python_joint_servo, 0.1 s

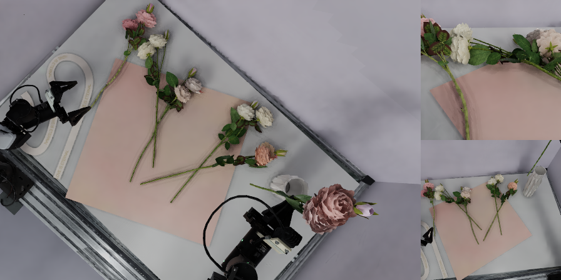R joints 16 106 128 -21 16 12, 524 -288 547, 100 1 2, -2 97 22, 1. L joints 3 95 15 66 24 -4, 366 355 110, 91 -34 -24, -32 -94 12, 95. Camera 460 -122 1350, 6 5 -100, 66 -75 0
right.servo_j([0.285, 1.848, 2.240, -0.359, 0.285, 0.212])
right.gripper.move(0.001)
left.servo_j([0.054, 1.650, 0.258, 1.145, 0.411, -0.068])
left.gripper.move(0.095)

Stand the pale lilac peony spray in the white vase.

right.servo_j([0.181, 1.877, 2.225, -0.273, 0.115, 0.186])
right.gripper.move(0.000)
